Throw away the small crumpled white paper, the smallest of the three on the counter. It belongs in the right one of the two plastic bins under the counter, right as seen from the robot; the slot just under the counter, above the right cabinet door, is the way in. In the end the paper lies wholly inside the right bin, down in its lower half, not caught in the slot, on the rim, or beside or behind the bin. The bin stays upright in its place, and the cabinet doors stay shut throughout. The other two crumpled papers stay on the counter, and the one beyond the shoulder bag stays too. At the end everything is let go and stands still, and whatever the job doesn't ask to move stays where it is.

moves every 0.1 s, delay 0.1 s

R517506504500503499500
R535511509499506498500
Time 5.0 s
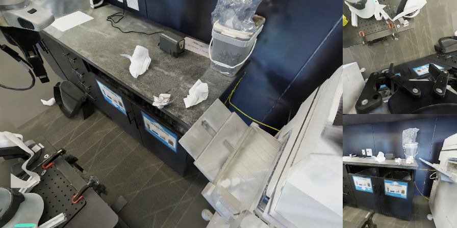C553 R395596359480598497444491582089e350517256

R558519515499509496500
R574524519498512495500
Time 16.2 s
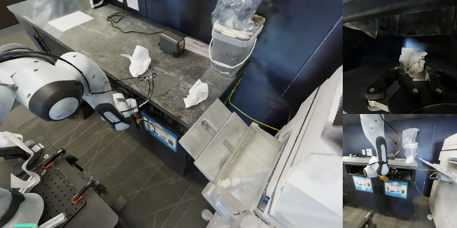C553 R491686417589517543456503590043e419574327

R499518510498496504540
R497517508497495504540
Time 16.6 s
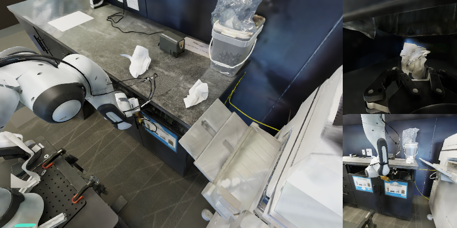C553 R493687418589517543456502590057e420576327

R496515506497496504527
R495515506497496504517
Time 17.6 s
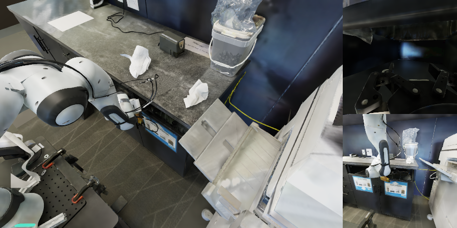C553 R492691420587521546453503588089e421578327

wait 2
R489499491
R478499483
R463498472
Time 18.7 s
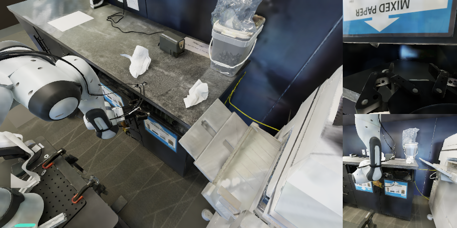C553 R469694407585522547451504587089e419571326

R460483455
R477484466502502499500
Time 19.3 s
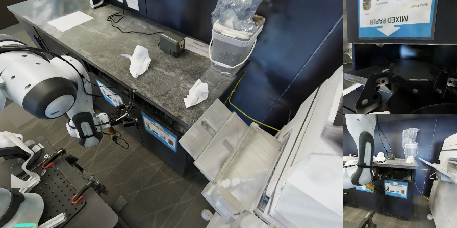C553 R456693397585522547451503587089e419567324

R502488490501502498500
R500490491
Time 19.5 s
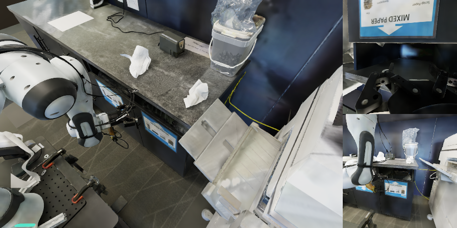C553 R456692396586522547452503587089e419567324

R499493494
R500496496
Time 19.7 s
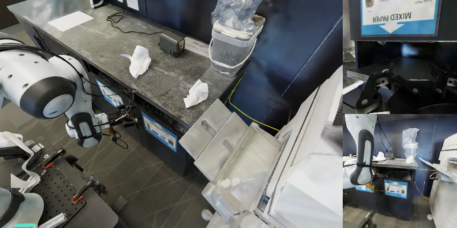C553 R456690395586521546452503588089e419565323

R500498499
hold
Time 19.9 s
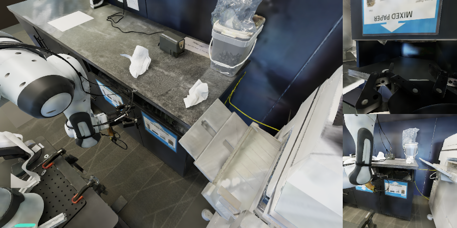C553 R456689394586521546453503588089e419565323

hold
R500502501
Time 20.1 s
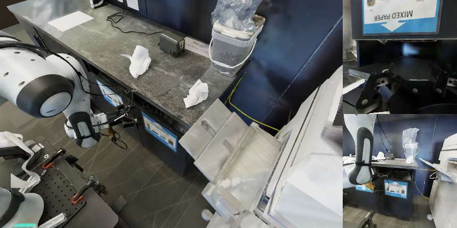C553 R456689394586521546453503588089e419565323

R500502501
R500502501
R500502501
R500502501
R500502501
R500502501
R500502501
R500502501
R500502501
R500502501
R500502501
R501502501
R501502501
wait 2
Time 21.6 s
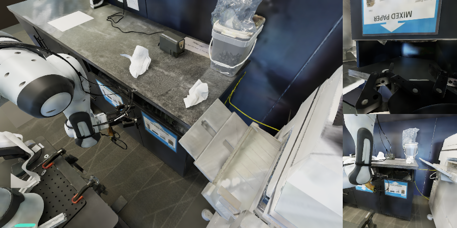C553 R456689395586521546453503588089e419565324

hold
hold
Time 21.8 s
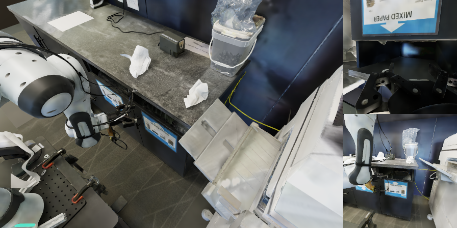C553 R456690395586521546453503588089e419565324

hold
hold
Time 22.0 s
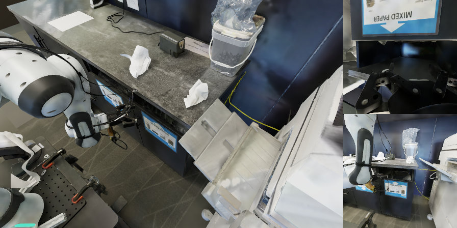C553 R456690395587521546453503588089e419565324

hold
hold
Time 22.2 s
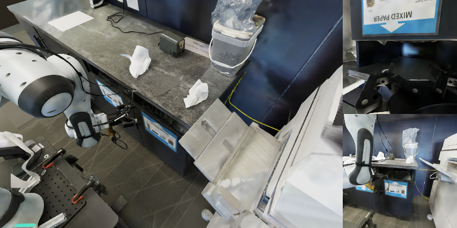C553 R456690395586521546453503588089e419565324

hold
hold
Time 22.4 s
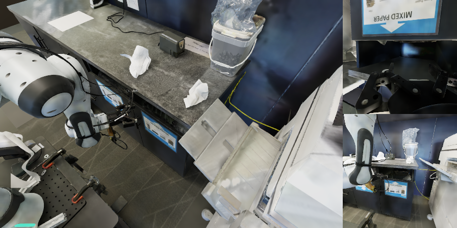C553 R456690395586521546453503588089e419565324

hold
hold
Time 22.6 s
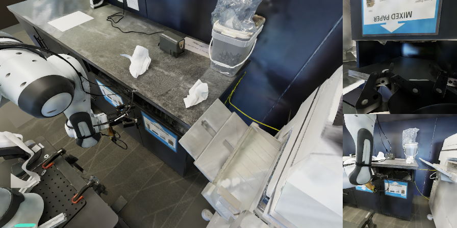C553 R456690395587521546453503588089e419565324

hold
hold
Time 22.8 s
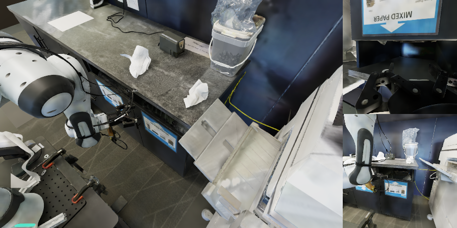C553 R456690395587521546453503588089e419565324

hold
hold
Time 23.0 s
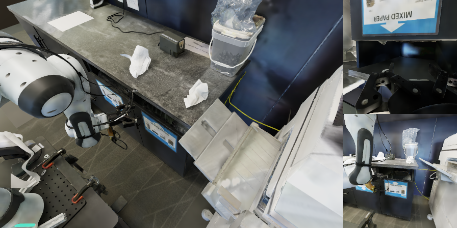C553 R456690395587520546453503588089e419565324

done
